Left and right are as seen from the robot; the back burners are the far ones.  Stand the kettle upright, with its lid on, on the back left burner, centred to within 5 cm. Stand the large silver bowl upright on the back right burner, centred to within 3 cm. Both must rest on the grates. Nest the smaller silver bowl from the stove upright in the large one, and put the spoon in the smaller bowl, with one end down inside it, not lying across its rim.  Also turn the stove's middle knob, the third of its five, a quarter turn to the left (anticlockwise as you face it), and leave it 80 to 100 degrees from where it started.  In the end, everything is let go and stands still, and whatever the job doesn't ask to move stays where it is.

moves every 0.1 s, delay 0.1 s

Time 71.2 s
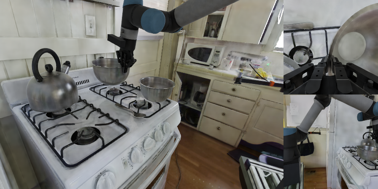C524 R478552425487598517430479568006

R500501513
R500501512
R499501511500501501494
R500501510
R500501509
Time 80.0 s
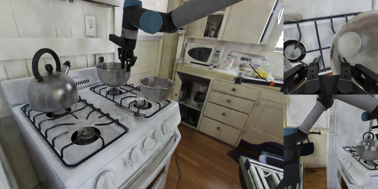C524 R478551435488597519435478572036

R506485495
R509490494
R513495492
R516498490
R516497491499500500500
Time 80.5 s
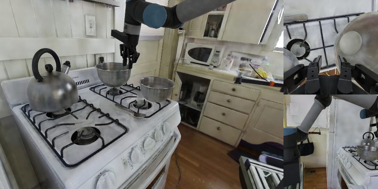C524 R482546432488597519434478572036

R515497492
R515497492
R514498492500499500500
R515499492
R515499492
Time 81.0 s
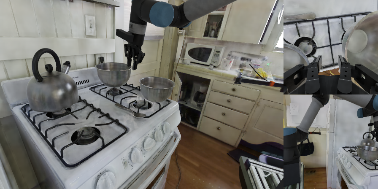C524 R488546428488598518434479572036

R516500492
R515499492500499501500
R516500492
R516500492
R516500492
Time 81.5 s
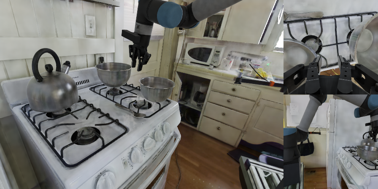C524 R494546424487598518433478571036

R511500495
R511500494
R512500494499500500500
R516500492
R516500492
